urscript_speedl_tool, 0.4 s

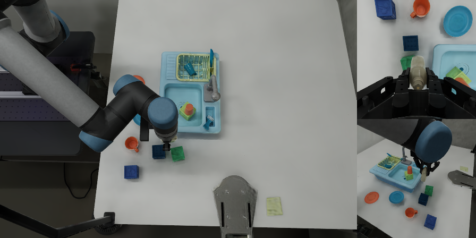R -42 867 194, -1 100 0, 0 0 100, 25. Camera 1095, 0 96 29, 100 0 0

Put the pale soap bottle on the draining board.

speedl(in_tool([0.082, 0.120, -0.107, 0.01, -0.01, -0.69]), a=5)
rq_move(255)
